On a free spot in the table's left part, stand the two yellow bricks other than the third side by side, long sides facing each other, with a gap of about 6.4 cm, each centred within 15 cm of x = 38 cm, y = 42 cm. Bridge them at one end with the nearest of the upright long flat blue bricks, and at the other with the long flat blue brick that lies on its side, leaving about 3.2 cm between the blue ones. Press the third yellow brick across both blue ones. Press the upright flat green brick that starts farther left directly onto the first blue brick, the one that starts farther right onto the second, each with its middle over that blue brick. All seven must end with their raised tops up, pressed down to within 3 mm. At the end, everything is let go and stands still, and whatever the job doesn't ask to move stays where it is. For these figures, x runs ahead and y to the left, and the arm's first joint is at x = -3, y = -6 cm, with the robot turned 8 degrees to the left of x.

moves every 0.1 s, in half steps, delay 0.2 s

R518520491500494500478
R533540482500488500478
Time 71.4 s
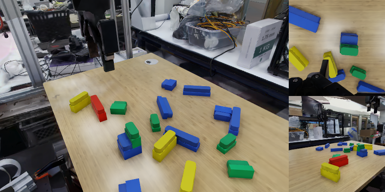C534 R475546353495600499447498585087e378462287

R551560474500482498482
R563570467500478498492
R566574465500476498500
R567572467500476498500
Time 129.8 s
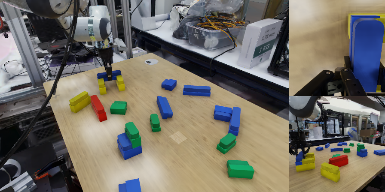C534 R451618473500600500528500404032e438501366

R502502502500502500521
R500496504502502500514
R500460504502502500505
R500426504
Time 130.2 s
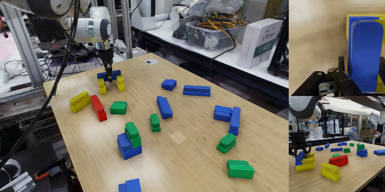C534 R451620472500600499527499404050e438501366

R510402492500510502508
R517386475496518502508
R532400450492530506506
R543420432490540508500
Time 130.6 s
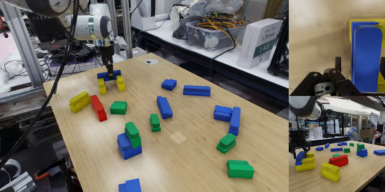C534 R453614474502600502524501403058e438500365

R550450418490548510500
R554472407489552513500
R554484403489554513500
R552486404489556513500
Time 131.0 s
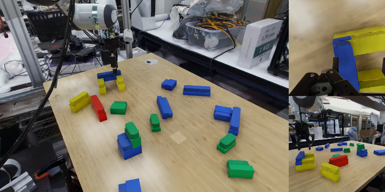C534 R462606469500600500505500400061e439495361

R548482406488556511500
R546480410488554511500
R544478412488554511500
R544476412490554510500
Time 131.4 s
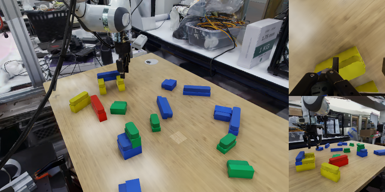C534 R474608458496600497476496403061e442493357

R544478412491556512500
R544478412491556512500
R542478414491554512500
R542478416491554512500
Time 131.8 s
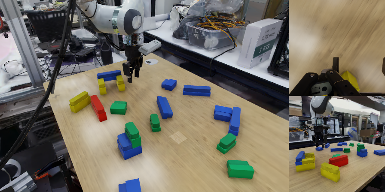C534 R486609448493600495450492414061e445491353

R540478418491554512500
R540478418491556512500
R538480420491556512500
R538480422493554512500
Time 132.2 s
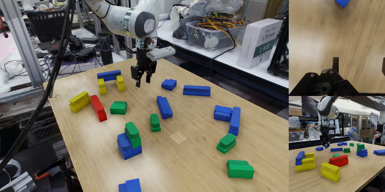C534 R497610438489599494429488431061e448491350

R539480424493554514500
R539480426493554514500
R518478447495540512500
R514482455497536512500
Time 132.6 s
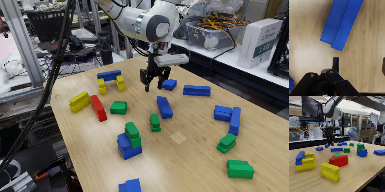C534 R508611427485599494412484454061e451491347

R508486466497532512500
R508490466497530512500
R501488474499522512500
R495498482501518512500
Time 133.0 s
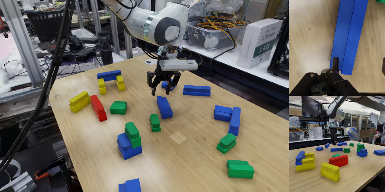C534 R514612420483598495406482472061e453491345

R492502490501514512500
R488506495500512510500
R490506496502510510500
R492504500502508510500
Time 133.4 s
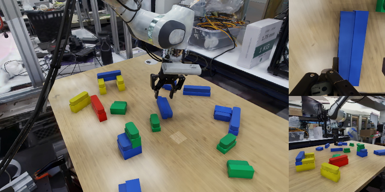C534 R517614416481598495404481481061e455492344

R494502502504508508500
R496502504504508508500
R496502504504508508500
R496498508504506506500
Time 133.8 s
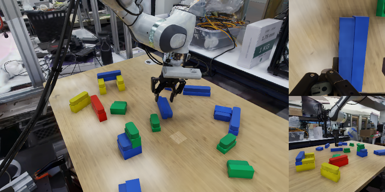C534 R517617414480598494403479484061e456493344

R494494510506504506500
R495488512506504506500
R493486512506504506500
R493486512506504506500
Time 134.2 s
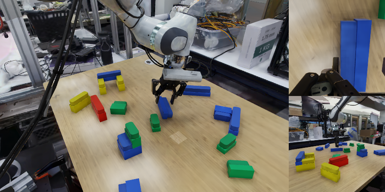C534 R518618413480598494403479486061e456494344

R493486512506502506500
R492488508504502506500
R492490504
R492492502
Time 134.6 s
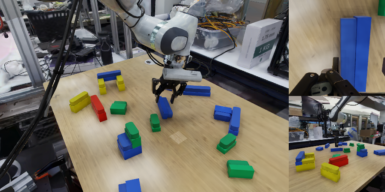C534 R518618415479598496403478487061e456494344

R492494498
R494494496
R494496496
R496496496
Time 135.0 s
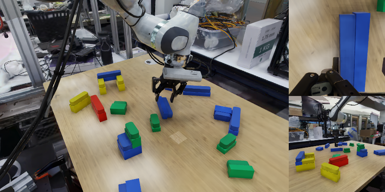C534 R517617415478597497403477487061e457494344

R498498496
hold
hold
hold
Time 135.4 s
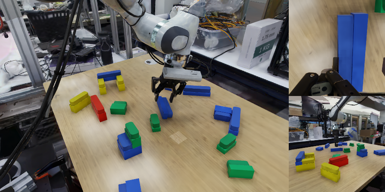C534 R517617415477597497404476487061e457494344

R500510498
R502518498
R502526498
R502526498
R502530500
R504532500
R506532502
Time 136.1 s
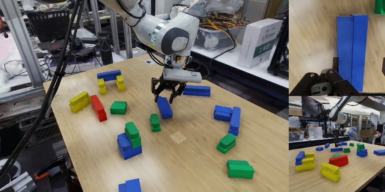C534 R516618415476597496404476487061e457494344

R508534504
R510534504
R512528505
R514524507504500494500
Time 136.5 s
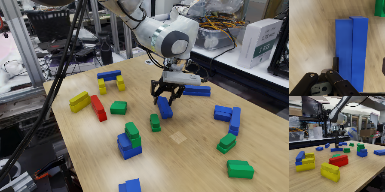C534 R515621414475597496404474487061e458495344

R516520509504500494500
R514518509504500494500
R514516507504500494500
R514516507
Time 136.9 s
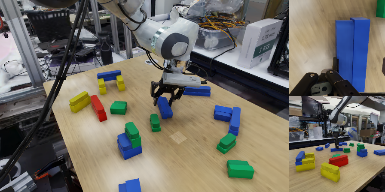C534 R515622414475597496404474487061e458496344

R510516506
R506512502
R504506500
hold
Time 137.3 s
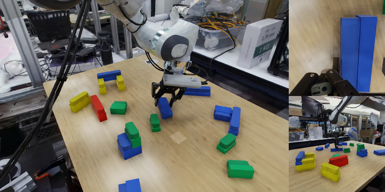C534 R517623415476597497404476486061e458497344

hold
hold
hold
hold
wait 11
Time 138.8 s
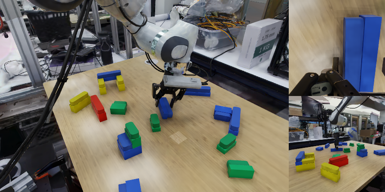C534 R517624415477597498404477486061e459497345

hold
R498500496498500502460
R498500498498500502460
R496500498498500502460
R496500498498500502460
R498500498498500502462
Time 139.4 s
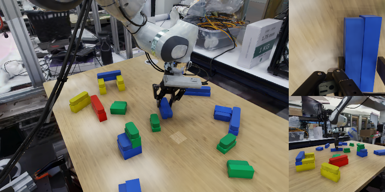C534 R517624415478597497404477486043e458497345

R498500498498500502463
R500500500500500500463
R500500502500500500463
R502500502
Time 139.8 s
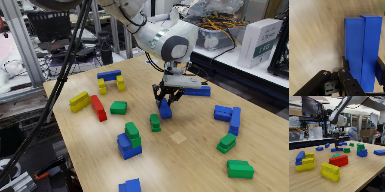C534 R517624414477597497404477486037e458497345

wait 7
R506486500495510488490
R510470500491518476490
R514466499488524464490
R512466499488528457490
R508474494488530455490
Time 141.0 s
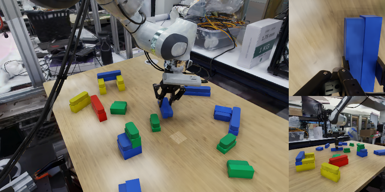C534 R519622414482598494402481491037e457496346

R505482488488530455490
R507488484488532455490
R507490484488532455490
R507492486488532455490
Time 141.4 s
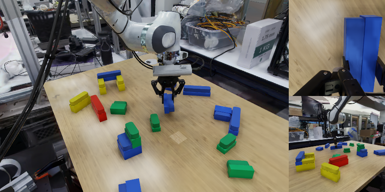C534 R522618415503599486400504506037e449492350

R507494488490530454490
R508496490490530454490
R510500492492530456490
R512506491490530456490
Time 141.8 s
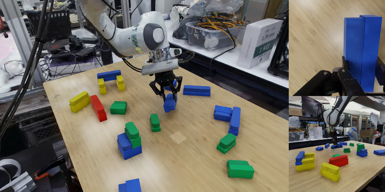C534 R525616414523594475406528520037e442491356

R514512491488530457490
R516514489486530457490
R518514493486530457490
R520514497484530457490
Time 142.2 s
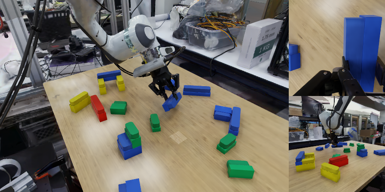C534 R526615413539585464419550531037e435493362

R522514497484530457490
R524518499484530455490
R526520499484530455490
R524526501484526461490
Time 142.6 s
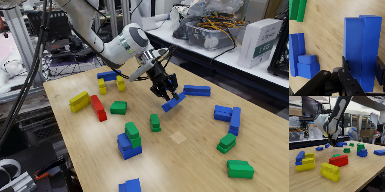C534 R528614411549572451438569538037e430500369

R522532501486520467490
R522536501489518472490
R520534499491514478490
R516528499493510486490
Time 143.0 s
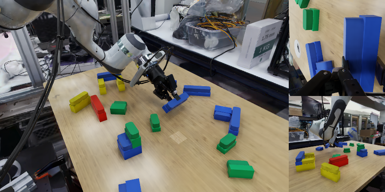C534 R530615411555558439458582539037e427511375

R510524500496506492490
R504518500
R502516498
R500516496
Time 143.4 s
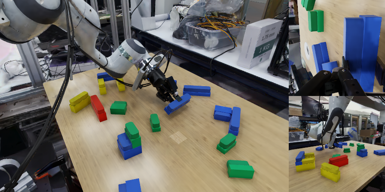C534 R532617411557551435467586538037e427519377

R498518494
R498520492
R498516494
R498512496
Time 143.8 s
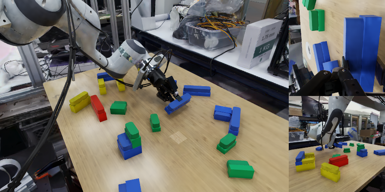C534 R532618412557550435468587538037e427521378

R498506498
hold
hold
hold
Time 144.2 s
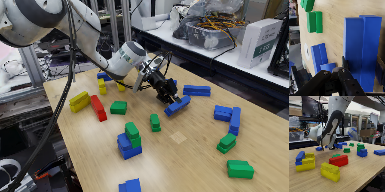C534 R532619411557550434468587538037e428522378

R498506500
R498510500
R498514502
R498520502
R500522502
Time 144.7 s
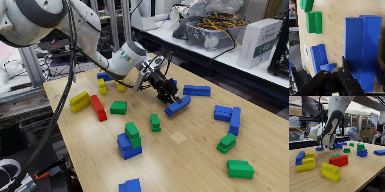C534 R532620411556550434468586538037e428522378

R500524502
R500524504
R500524504
R500524506
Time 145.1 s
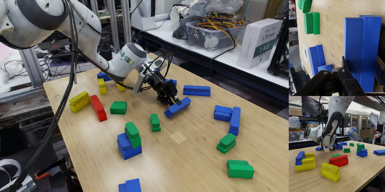C534 R532622410556550434467587538037e428523378

R500528504
R500500500500500500490
hold
hold
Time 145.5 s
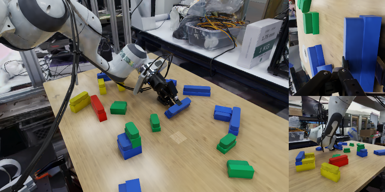C534 R532622411556550434468587538037e428524378

hold
R500500500500500500514
R500500500500500500507
R498500500500500500507
R498502502
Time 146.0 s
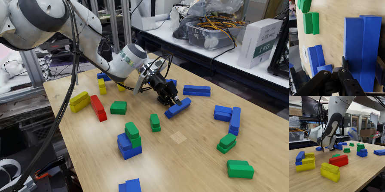C534 R533622410556549433468587538039e429524378

R492506506
R490504510
R485504517
R479502523
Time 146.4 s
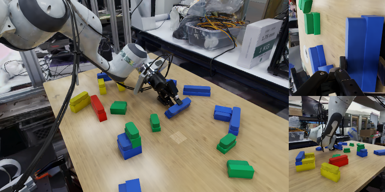C534 R533622410556549433469587538043e429524378

R475496525502498502522
R473488527504500504522
R477474521517500515518
R479466515527498527509
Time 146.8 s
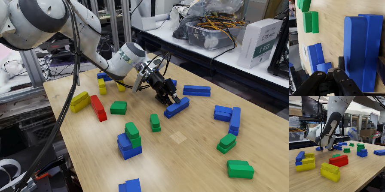C534 R531621413556550434468587539051e428524378

R486466505538498536500
R494464490544498540500
R493472480546498544500
R489480476546496544500
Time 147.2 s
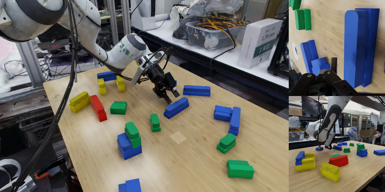C534 R530617418551562441461578548065e430517376

R483488477546496544500
R479492477546496542500
R479494479546496540500
R481494481544496540500
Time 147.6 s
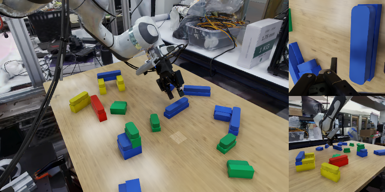C534 R532614416536583457447556564065e437503367

R483494481544494538500
R485496481546494538500
R487496481546496536500
R489498480546496536500
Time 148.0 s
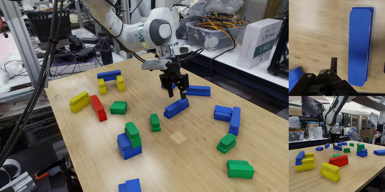C534 R532614415517596477439529574065e444495357

R489498484531496525500
R487498487519496513500
R484500495508496504500
R478502499
